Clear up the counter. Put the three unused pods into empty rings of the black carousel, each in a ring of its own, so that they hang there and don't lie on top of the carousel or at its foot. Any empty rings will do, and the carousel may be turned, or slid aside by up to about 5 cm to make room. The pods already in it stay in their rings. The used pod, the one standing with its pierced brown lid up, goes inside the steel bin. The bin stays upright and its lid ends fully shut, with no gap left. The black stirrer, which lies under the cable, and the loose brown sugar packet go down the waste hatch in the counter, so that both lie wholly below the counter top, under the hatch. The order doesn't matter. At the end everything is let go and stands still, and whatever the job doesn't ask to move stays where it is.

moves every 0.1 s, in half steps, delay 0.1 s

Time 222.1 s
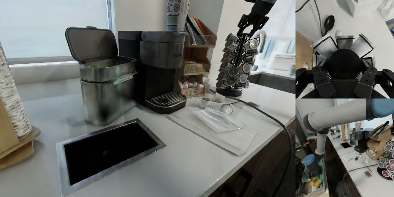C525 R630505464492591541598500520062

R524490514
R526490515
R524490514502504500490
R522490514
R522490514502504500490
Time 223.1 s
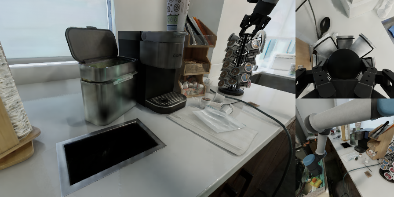C525 R635505467493591540599501517062

R515490509
R513492506
R513492506502504498490
R511492506
R511492506
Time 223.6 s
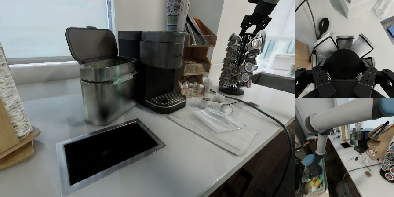C525 R636505468493591540599501516062

R511490506
R511490506
R511492506
R510494504
R508496503
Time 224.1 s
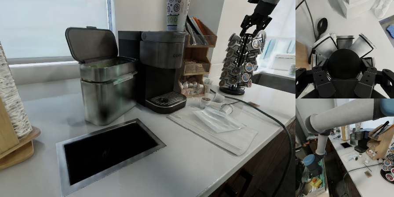C525 R637505469494591541599500515062

R506498503
R506498503
R504498501
R504498501
R504498501
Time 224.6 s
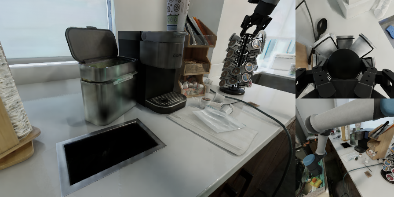C525 R638505469494591541599500515062

R504498501
R504498499
R502498498
hold
hold
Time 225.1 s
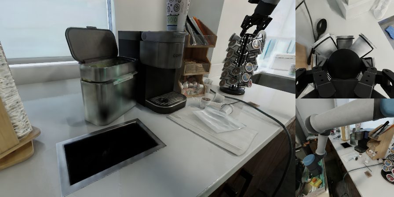C525 R638505469494591541599500514062

R500498498500500500523
R500498498500500500523
R500496498500500500523
R500496498500500500523
R499486494500500500521
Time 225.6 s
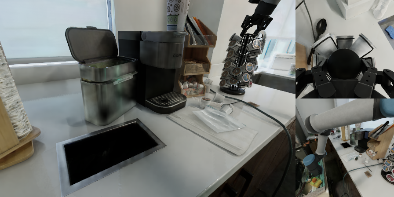C525 R638505469494591542599500514071

R500476490500500500506
R500466486
R501460484
R501456482
R501458482
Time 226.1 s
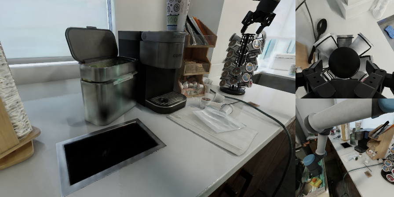C525 R638501467494591541599500514085

R500468488
R499478492
R498486498
R498492500
R498494502
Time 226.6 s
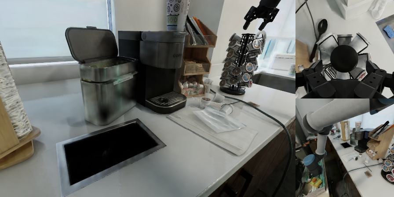C525 R639497465494591541599500514085

R498496502
hold
hold
hold
hold
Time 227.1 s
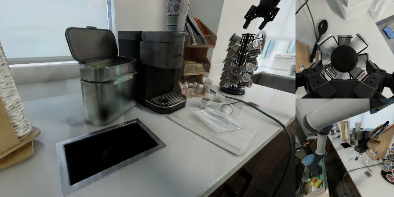C525 R639496465494591542599500514085

hold
hold
R500502500500500500469
R500502500500500500469
R500502500500500500469
hold
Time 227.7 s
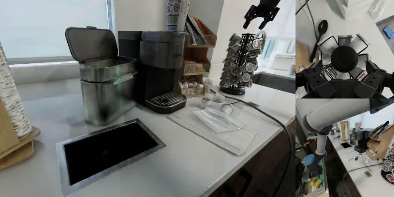C525 R639496465494591542599500514079

R500502500500500500481
hold
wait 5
R497500495500502502500
R491500484501510508500
R480500464499522516500
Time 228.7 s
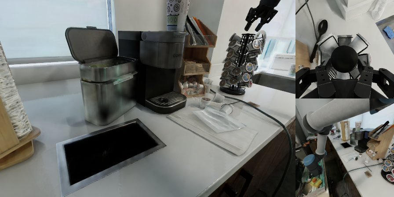C525 R638497465494591542599500514054

R467502442500536524500
R455506417498550532500
R445512395497560540500
R436520377496568546500
R430528364495572550500
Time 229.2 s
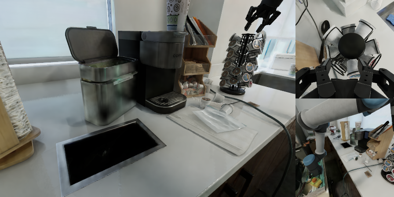C525 R633498456490590542599513494054

R427536358493574550500
R429540358493572550500
R436542367492564545500
R445538385494554537500
R458530414495540530500
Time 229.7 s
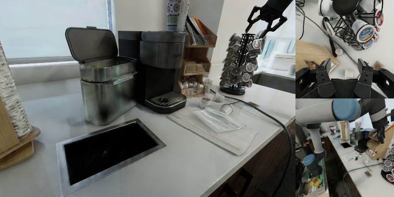C525 R622504434483588545582538456054

R473520443497526520500
R483510467498516512500
R491504482499508506500
R495500491
R499498496
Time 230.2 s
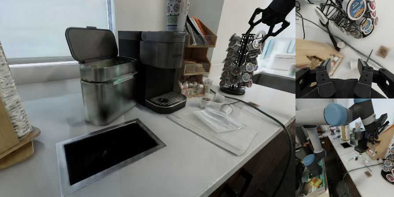C525 R619506427481587545573543447054

hold
hold
R500502502
R499508508499506504500
R495520517499512508500
R493532529498520512500
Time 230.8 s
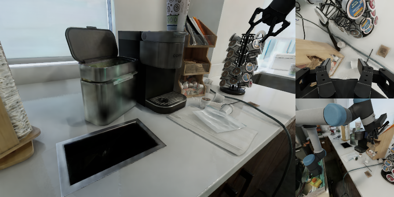C525 R619506427481587546572544446054

R489550541497528518500
R487564551496536524500
R484578560495542530500
R481590566492548535500
R478602569491554539500
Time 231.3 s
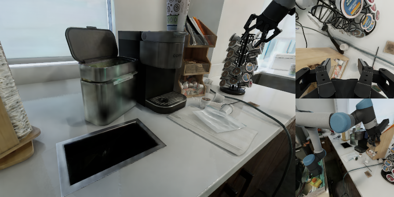C525 R617514434479585548556551434054

R474612571491558543500
R470620570490562547500
R468626570488564549500
R464630565487564551500
R463632561485564552500
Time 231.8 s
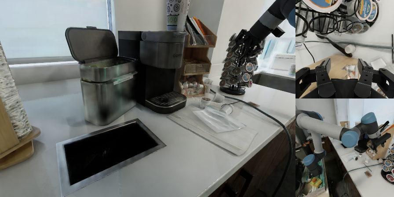C525 R613528443475583551524556420054

R461632552485564552500
R460630546485562552500
R461626540483560550500
R462622532483556550500
R463614526484552546500
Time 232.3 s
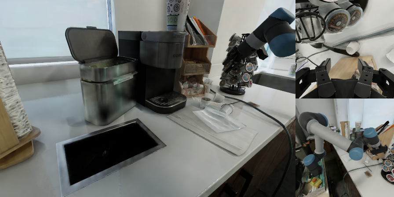C525 R607547451471579554481551416054

R466606521485546542500
R469594515487542538500
R474582512488534532500
R478566508489528527500
R485550505493520519500
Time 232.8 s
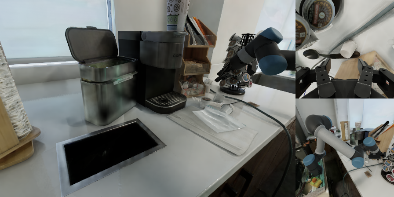C525 R603561454467576556452537421054

R489536502494512511500
R494524501497506508500
R496518501
R498514500
R500512500
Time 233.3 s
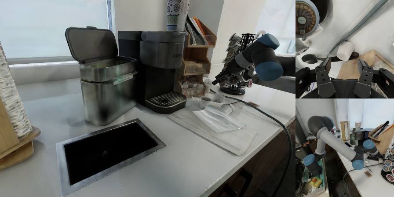C525 R601565455466575556444532423054

R500510500
R502506500
hold
hold
hold
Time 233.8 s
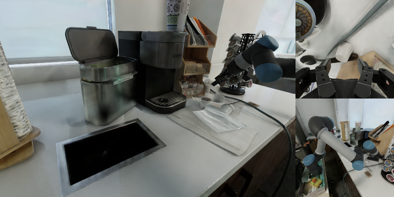C525 R601566454465575556444531423054

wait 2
R490522523
R467572563
R455598582
R459588572
R469564551
R481536529
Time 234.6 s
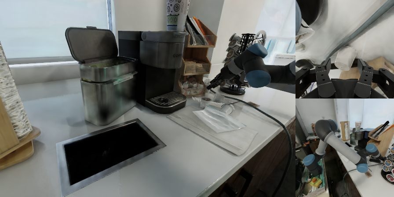C525 R597576462465575556444531423054

R487516514
R493504507
R498496500
R501494496
R503494494
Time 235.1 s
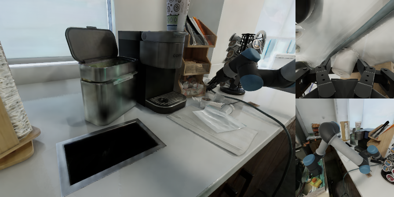C525 R595580465465575556444532423054

R503494494
R503494494
R503494496
R503496496
R502496498
hold
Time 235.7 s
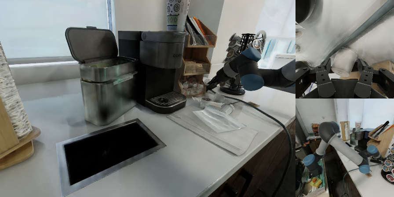C525 R595579465466575556444531423054

hold
R500500502500500500460
R500500502500500500460
R500500502500500500460
hold
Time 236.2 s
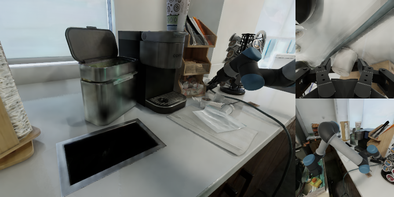C525 R595579464466575556444531423041

R500500502500500500460
R500502500500500500461
R500504500498500500463
R500506500498500500464
R500506500498500500464
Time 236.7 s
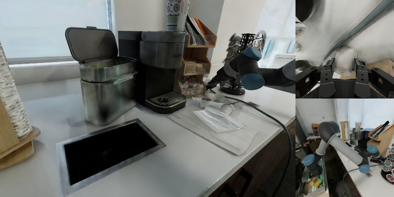C525 R595578465465575556444532423036

R500506500500500500464
R500506500
R500506500
R500506498
R500508498
R500508498
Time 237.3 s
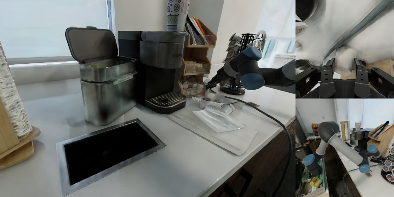C525 R595578465465575557444532423035

R500508498
R506504491497502495490
R523492475491502484490
R546474447483502469490
R573454409474500451490
R598432369467498435466
R614412333460492426469
R623396306457488421468
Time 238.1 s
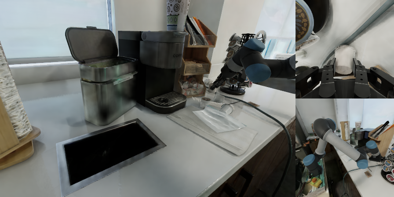C525 R603574456480585549450534421032

R619392295454484423468
R606398307459484432490
R582416344466486448490
R553440393478490464490
R529460436487494480490
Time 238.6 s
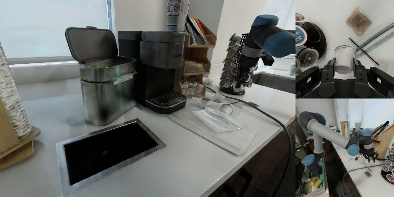C525 R621560427513595527469530410032

R514474466494496489490
R505484485497498495490
R501488492
R499490496
R498490500
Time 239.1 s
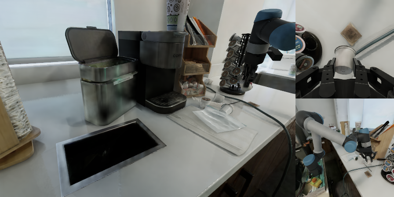C525 R623558422517596524471528408032

R498492502
R500494502
R499496504
hold
hold
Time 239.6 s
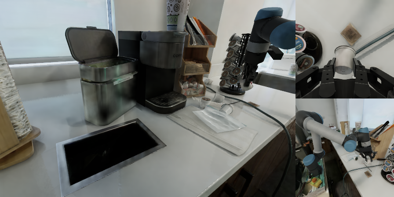C525 R623556422517595524472529408032

hold
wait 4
R529516497494502489490
R582536494479502466490
R609544490471502456490
R599538491474502461490
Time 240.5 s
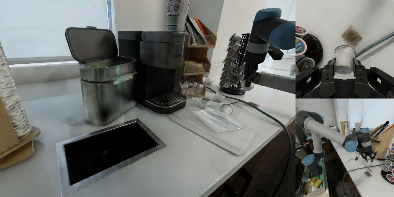C525 R628558422524595521473527408032

R572526492480500472490
R543514495489500484490
R523506496493500491490
R513504498
R509502497
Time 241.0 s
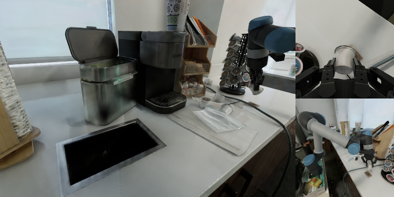C525 R636561422535593513476523406032

R504502499
hold
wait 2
R518510503497500495490
R565532509485500479490
R623560515469498458490
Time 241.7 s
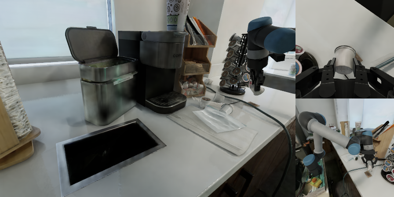C525 R638562421537592512476522405032

R672580518456498440490
R690584517449496432490
R666572515454496439490
R616550508465496457490
R570530506478498474490
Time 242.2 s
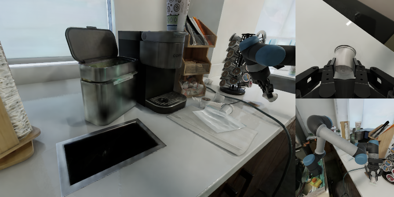C525 R660573424561579495482508402032

R536516502488498486490
R516508501495498493490
R506502501
hold
hold
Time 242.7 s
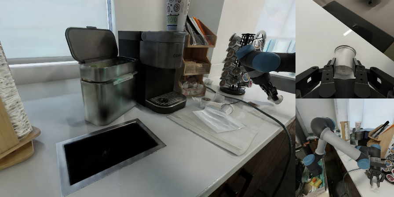C525 R667575424568573490483502401031

hold
R498500500500500500533
R498500500500500500533
R498500498500500500533
R498500498500500500533
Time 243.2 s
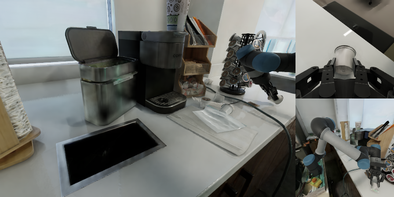C525 R667575424568573490483502401034

R498500498500500500528
R498500500500500500512
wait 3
R504500499499502506500
R513500496499504518500
R524498492500508535500
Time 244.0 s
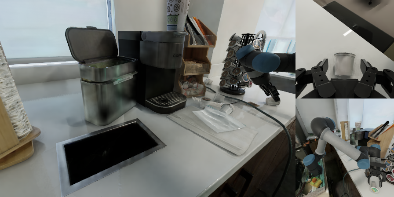C525 R667576424567574490483502401064

R534490492505510554500
R540480491508512568500
R540466493513512575500
R535452496517512576500
R530446501521510569500
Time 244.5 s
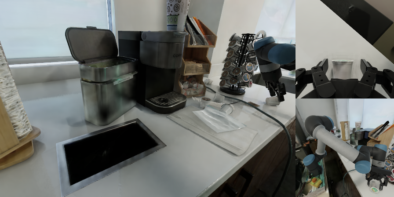C525 R671575422544589488478498402064

R522448502519508554500
R515460505514506537500
R510472504508504522500
R508482503506502511500
R506488503503500505500
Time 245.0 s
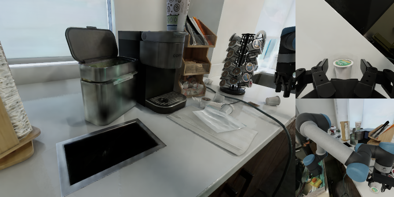C525 R674569422519598494474499403064

R506490503
R504492503
R504492503
R502494502
R502496502
